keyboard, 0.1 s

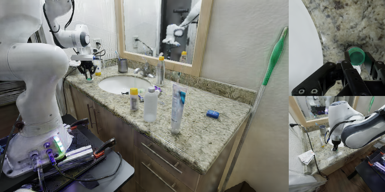R -395 363 1027, 0 100 0, -100 0 -3, 30. Camera 398, 0 44 90, 100 -1 0

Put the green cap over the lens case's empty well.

> x29
